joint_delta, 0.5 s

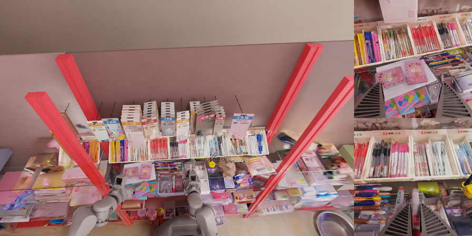R joints -79 8 -29 -135 13 -67 -44, 550 -47 270, 85 -3 -53, -4 -100 0, 16. L joints 107 63 -55 -140 -110 64 32, 460 301 377, 72 -20 -67, -27 -96 0, 118. Camera -50 49 1421, 69 -2 -72, -5 -100 -2

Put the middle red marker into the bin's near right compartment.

R506520495467500451485488 L500500500500500500500501
